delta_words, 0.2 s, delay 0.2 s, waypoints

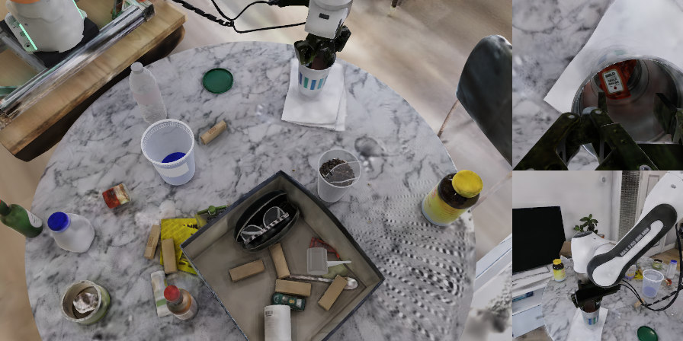R 156 783 701, -2 100 0, 91 2 41, 50. Camera 897, 0 89 45, 100 0 0

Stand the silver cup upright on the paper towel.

R right 5 down 14 cw 1 tipright 1 open 1
